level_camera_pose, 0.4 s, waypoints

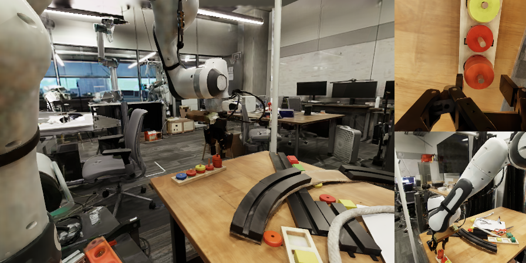R 73 245 718, 1 100 0, -60 0 80, 47. Camera 305, -1 21 98, 100 3 0
R518561429501600500440500580047

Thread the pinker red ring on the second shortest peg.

R528546422500600499428501569057
